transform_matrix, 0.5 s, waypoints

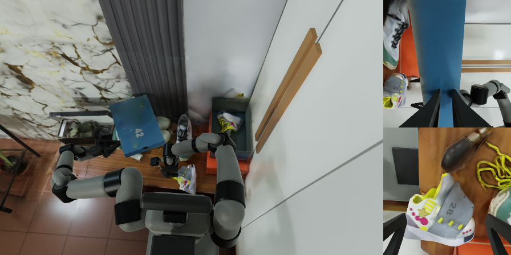R 298 81 148, -4 0 -100, 100 6 -3, 87. L 368 365 269, 45 -89 1, 0 1 100, 13. Camera -117 -41 1346, 49 3 -87, 8 -100 1
right matrix: -0.058 0.998 -0.035 0.298 0.998 0.058 0.005 0.081 0.007 -0.035 -0.999 0.148; gripper: 0.087
left matrix: 0.891 -0.004 0.453 0.368 0.453 0.014 -0.891 0.365 -0.003 1.000 0.014 0.269; gripper: 0.013

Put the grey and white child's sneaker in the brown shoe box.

right matrix: -0.092 0.996 -0.005 0.296 0.996 0.092 0.006 0.086 0.006 -0.005 -1.000 0.139; gripper: 0.088
left matrix: 0.891 -0.004 0.453 0.368 0.453 0.015 -0.891 0.365 -0.004 1.000 0.015 0.269; gripper: 0.000
